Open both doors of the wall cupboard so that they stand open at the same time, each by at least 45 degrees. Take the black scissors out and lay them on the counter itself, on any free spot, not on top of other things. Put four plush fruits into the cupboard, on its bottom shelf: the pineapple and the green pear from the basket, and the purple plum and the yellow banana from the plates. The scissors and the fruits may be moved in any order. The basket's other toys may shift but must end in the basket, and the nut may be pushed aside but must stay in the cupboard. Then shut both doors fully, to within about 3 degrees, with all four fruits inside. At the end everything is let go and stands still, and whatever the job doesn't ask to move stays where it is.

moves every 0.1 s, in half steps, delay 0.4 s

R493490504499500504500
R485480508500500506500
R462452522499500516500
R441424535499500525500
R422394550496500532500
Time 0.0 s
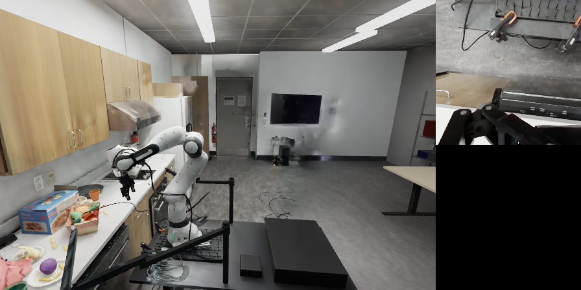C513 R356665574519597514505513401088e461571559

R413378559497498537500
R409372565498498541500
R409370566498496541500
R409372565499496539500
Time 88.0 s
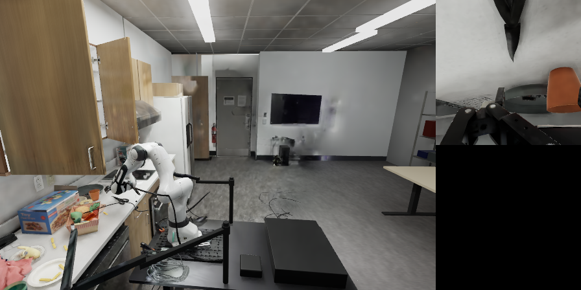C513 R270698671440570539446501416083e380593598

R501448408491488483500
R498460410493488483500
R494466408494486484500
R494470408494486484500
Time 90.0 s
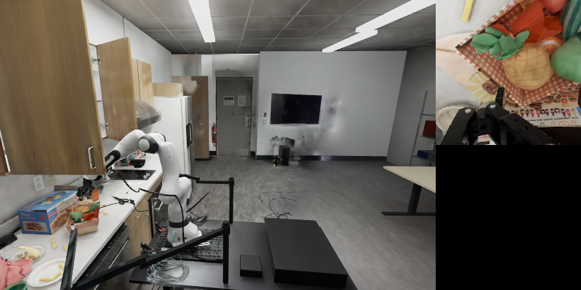C513 R266678591467594504484499401083e396573573

R483506468
R483506474502498499500
R481506480
R482508484502498499500
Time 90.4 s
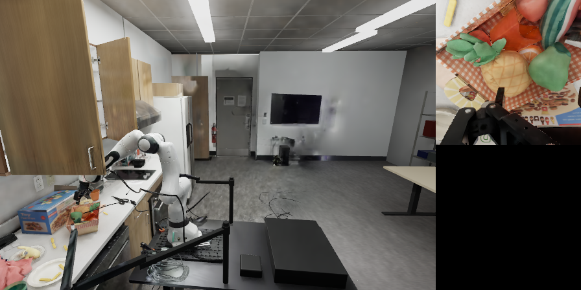C513 R267679583469595503488500401083e396573572

R481508486
R481508486
R479508485502498499500
R480506490
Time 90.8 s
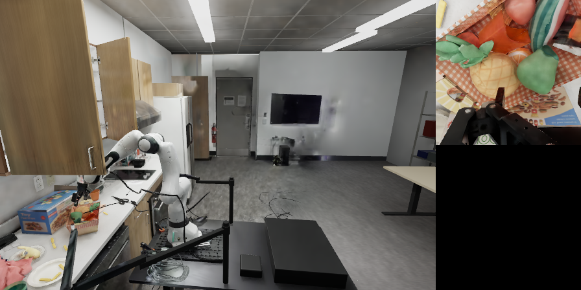C513 R267680579470595503489500401083e396573571

R480504496
R479502500
R478502504
R478502504
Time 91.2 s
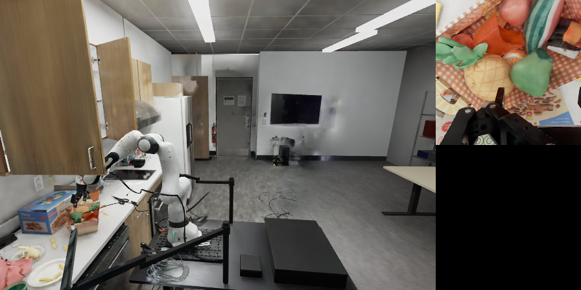C513 R267681576471596503490500400083e395573570

R478502504
R479502502
R482500503
R489500503
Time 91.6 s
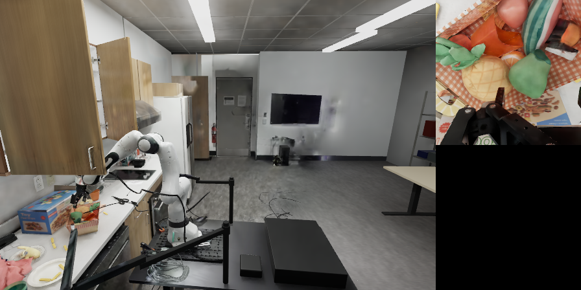C513 R267681576471596503491500400083e395573570

R495500503
hold
hold
R504498499
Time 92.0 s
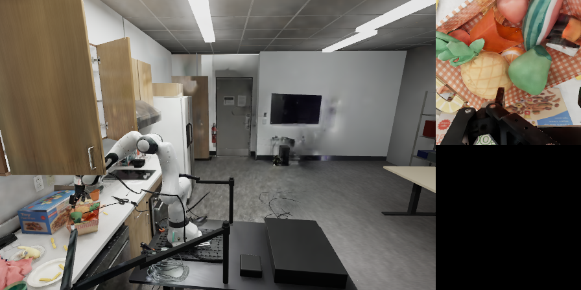C513 R264681576470595504490501400083e393574571

R504498499
R504498499
R504498501
R504498501
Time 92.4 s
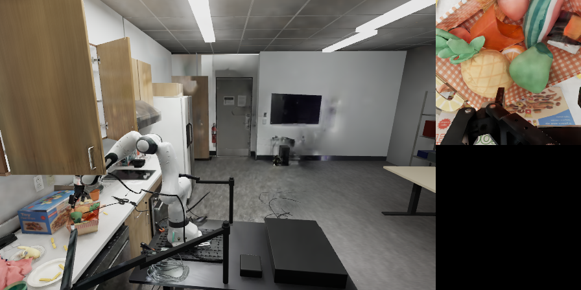C513 R264681576470595504490501400083e393574571

R504498501
R504498501
R504498501
R504498501
R504498499
R504498499
R504498499
R504498499
hold
hold
R504502499
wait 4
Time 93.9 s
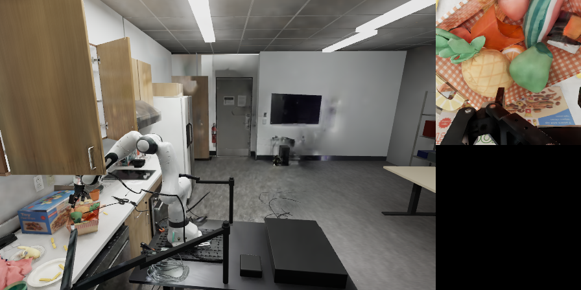C513 R264681576471595504490501400083e393574571

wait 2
R494512500
R491522502
R484552504
R478572504
R471578506
R469578505
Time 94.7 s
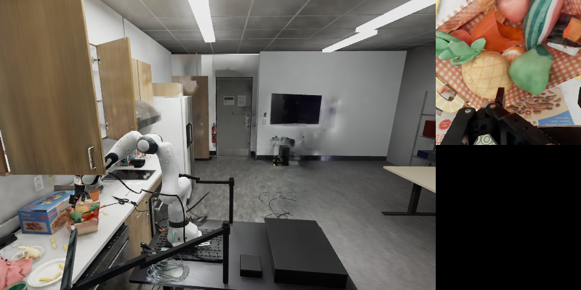C513 R265681576471596504490501400083e393574571

R471568506
R471556506
R473546506
R474538505
